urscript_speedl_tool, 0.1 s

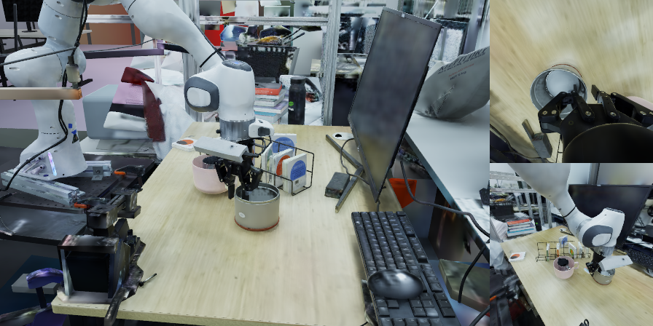R -19 512 1003, -1 100 0, -82 0 57, 41. Camera 569, 0 38 92, 100 0 0

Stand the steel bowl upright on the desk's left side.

speedl(in_tool([0.000, 0.000, 0.000, 0.00, 0.00, 0.00]), a=5)
rq_move(151)
